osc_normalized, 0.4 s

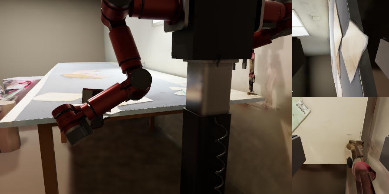R 298 -434 169, -3 -3 -100, 3 -100 3, 78. L 78 445 39, 77 -60 -20, -15 12 -98, 78. Camera -811 572 273, 92 -32 -21, -32 -95 0

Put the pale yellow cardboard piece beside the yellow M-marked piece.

[0.000, 0.000, 0.000, 0.000, 0.000, 0.000, -0.97, 0.010, -0.003, -0.080, -0.082, -0.096, 0.002, -1.00]
